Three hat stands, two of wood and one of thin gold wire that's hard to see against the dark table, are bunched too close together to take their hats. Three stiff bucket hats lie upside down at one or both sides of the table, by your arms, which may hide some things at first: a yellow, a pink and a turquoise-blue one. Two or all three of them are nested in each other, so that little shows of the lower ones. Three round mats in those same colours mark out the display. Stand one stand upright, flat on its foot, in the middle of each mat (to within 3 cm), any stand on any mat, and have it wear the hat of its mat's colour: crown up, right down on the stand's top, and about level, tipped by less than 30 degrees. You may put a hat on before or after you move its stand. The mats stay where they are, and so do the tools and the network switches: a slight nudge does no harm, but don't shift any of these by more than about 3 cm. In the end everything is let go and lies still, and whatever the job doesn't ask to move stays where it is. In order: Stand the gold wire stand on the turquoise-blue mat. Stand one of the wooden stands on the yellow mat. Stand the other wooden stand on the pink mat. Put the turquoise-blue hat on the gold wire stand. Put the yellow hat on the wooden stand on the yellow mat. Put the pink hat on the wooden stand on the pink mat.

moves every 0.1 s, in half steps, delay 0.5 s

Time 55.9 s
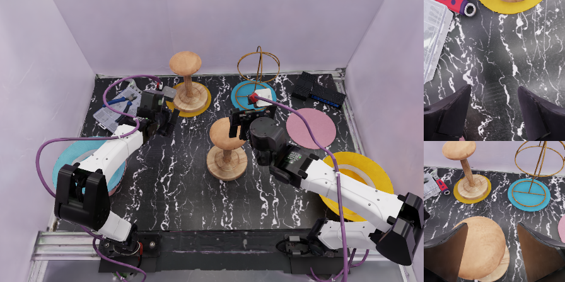C560 R519666371476522595597507523069 L447706389501574568595520477063

R506566445 L456484418474492533500
R508564459500506500500 L450484412471492533500
R509558467500508500500 L452486416472490532500
R509570477500508497500 L450486412471490533500
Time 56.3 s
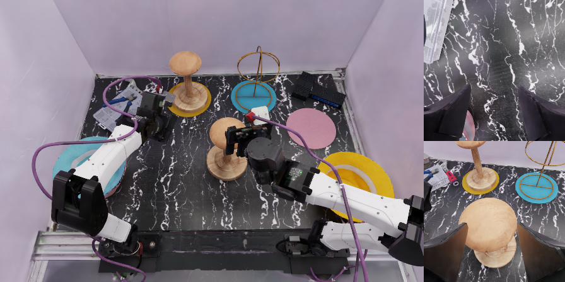C560 R516669359472522593596508527069 L443705380492580560594527477063

R508574486501508498500 L448486408470488535500
R508574493500508497500 L452488416474490533500
R506584502499508494500 L449488411471488533500
R503584510500508497500 L445488408470488535500
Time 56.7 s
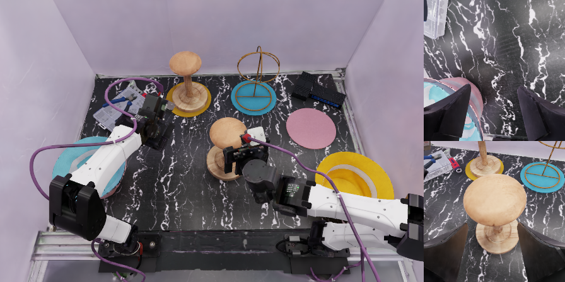C560 R514678350469523592595506531069 L439703370481585549590535474063

R506574512500508500500 L450488419474490533500
R507574520500508497500 L450492419474490533500
R508562526500508500500 L453496421474492533500
R506558529502508501500 L454500424474492533500
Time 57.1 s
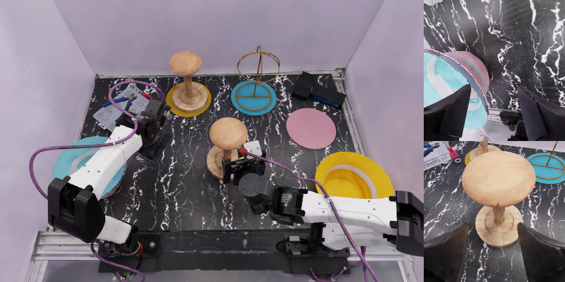C560 R513688347469524592595504531069 L434703359469588536586542470063

R510554524 L457504429475494531500
R509544521 L460508436477494528500
R509532519 L462510443478494526500
R510528520502502497500 L465510450480496525500
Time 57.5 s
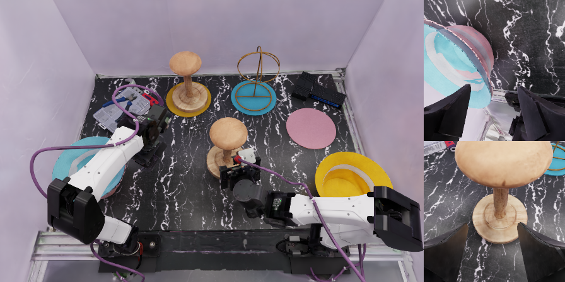C560 R511699348470525592595503531069 L430702350460588524582547468063

R513528517500502493500 L467510454482496524500
R514530515501502491500 L469508458484498523500
R515530513500502493500 L471508459484498523500
R516532512499502492500 L469508460484498523500
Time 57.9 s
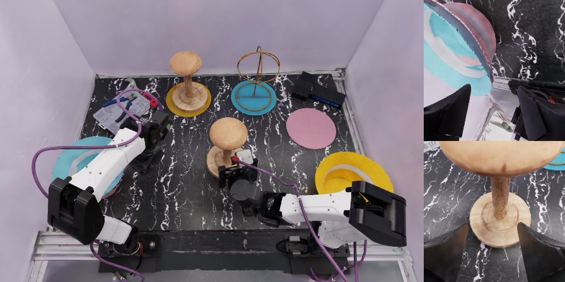C560 R511706351471524593596504528069 L427702343453587516579550465063

R518532513499502492500 L471508462484498523500
R517526510499502492500 L473506466485500521500
R518524506499502492500 L476502472487500518500
R519522501498502489500 L478500476490500517500
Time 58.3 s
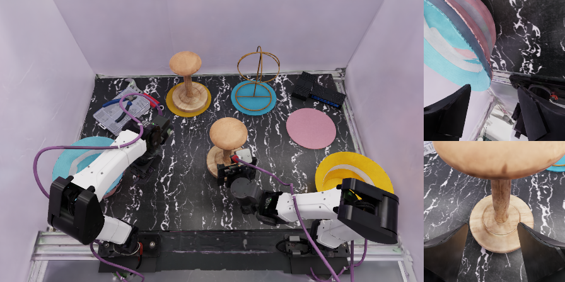C560 R510708353471523593596505528069 L425703340449585511578551464063

R519522501498502489500 L478500476490500517500
R519522501498502489500 L478500476490500517500
R519522501497502490500 L478500476490502517500
R519520501497502490500 L480500480489502515500
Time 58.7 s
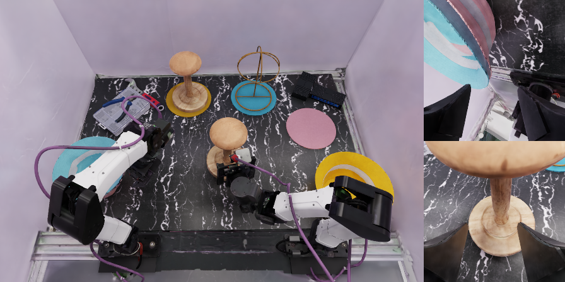C560 R509709355471522593596506528069 L425704337447585508577552464063

R513514502498502493500 L487500488493500510500
R507508500 L492498494495500506500
R504506498
R503506500
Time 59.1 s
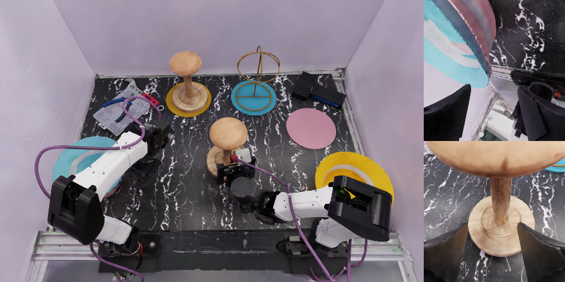C560 R510710355471522593596505528069 L424704336445584507576553463063

R503504500
hold
hold
hold
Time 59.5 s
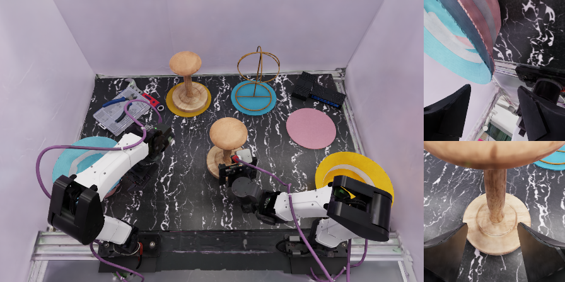C560 R511711355473523593596503527069 L422704334441581505573556461063

hold
hold
R497498510504500501500
R495500524508500503500
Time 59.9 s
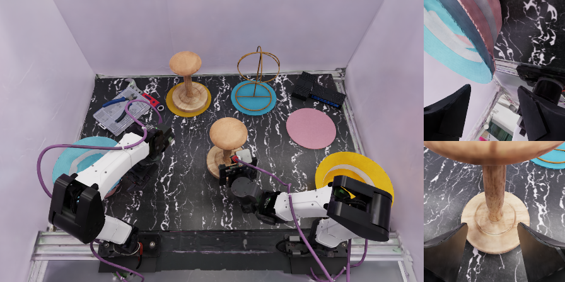C560 R512712355473524593596501527069 L422704334440580504573556461063

R491500536514500505500
R485496544517498507500
R480488545519498511500
R477476542521496515500
R474470536521496515500
R475466531520496517500
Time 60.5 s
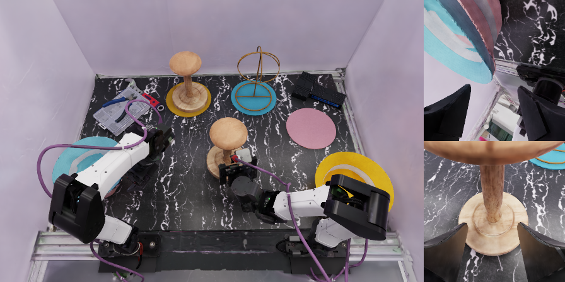C560 R512714358475524594596499526069 L422704334440580504573556461063

R476464527518496516500
R477464525517498515500
R477464525517498515500
R476466527515498513500
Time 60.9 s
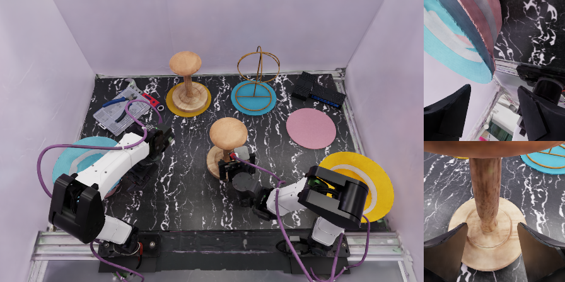C560 R512717363475520595596497526069 L422704334440580504573556461063

R474466526515498513500
R475464521512498514500
R478468516511498513500
R482472511509498511500
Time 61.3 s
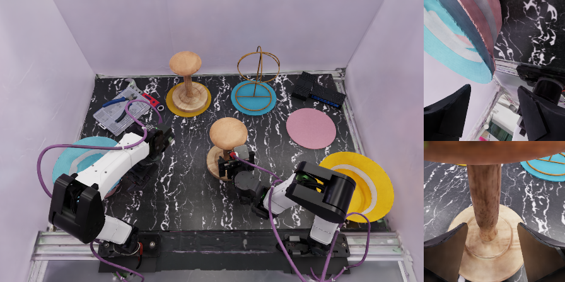C560 R512717366474515595596497527069 L422704334440580504573556461063

R480472510507498510500
R481474509507498510500
R481472509507498510500
R484476508506498509500
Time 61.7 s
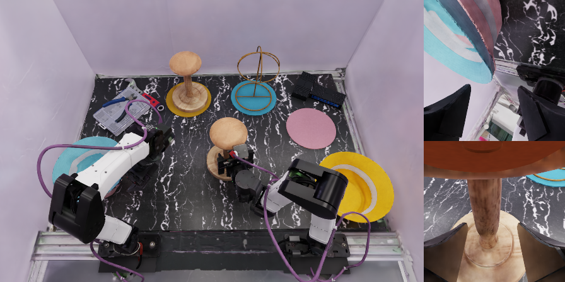C560 R511717368474511596596497526069 L422704334440580504573556461063

R489484505502500507500
R494494501
hold
hold
